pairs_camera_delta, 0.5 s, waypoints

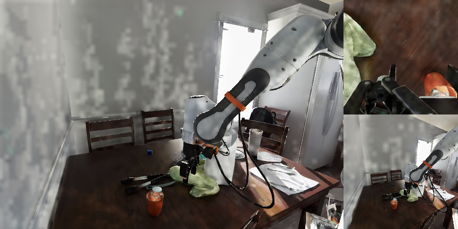R 75 266 705, -5 97 25, -52 19 -83, 73. Camera 588, 3 -98 -22

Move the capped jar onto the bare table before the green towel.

position x=-139 y=+37 z=+18 rotation rx=-2.3 ry=+1.8 rz=-0.9 grip=-1
